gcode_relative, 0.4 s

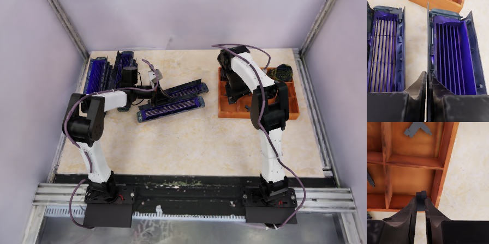R 391 -193 92, -4 -32 -95, -99 -9 7, 11. L 396 83 98, 19 -94 -29, -93 -27 26, 4. Camera -184 -40 956, 48 6 -88, 3 -100 -6

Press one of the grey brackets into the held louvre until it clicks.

T1 G91 G1 X-7.5 Y19.3 Z16.4 A-1.3 B-2.4 C16.4 S5.5
T2 G91 G1 X-0.3 Y0.1 Z-0.3 A0.0 B0.0 C0.0 S0.0
